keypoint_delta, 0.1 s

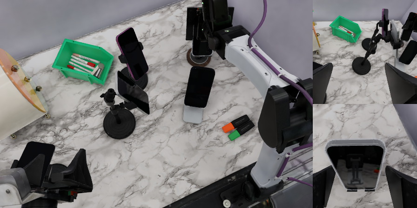R 173 714 526, 2 63 77, 100 -3 0, 90. L -191 513 71, -5 13 99, 96 -26 8, 90. Camera 853, 1 94 34, 100 -1 0

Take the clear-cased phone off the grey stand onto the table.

R500500500504499500495499500 L500500500
